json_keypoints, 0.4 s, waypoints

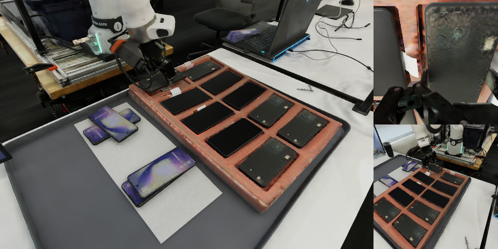R 372 -50 70, 4 30 -95, -99 13 0, 75. Camera 858 -480 466, -47 54 -69, 74 67 2
{"arm": {"points": [366.8, -85.9, 184.2, 418.9, -56.2, 70.0, 324.7, -44.3, 69.6]}}

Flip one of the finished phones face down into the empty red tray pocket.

{"arm": {"points": [368.6, -82.1, 178.5, 405.2, -49.9, 64.3, 341.6, -41.8, 64.2]}}
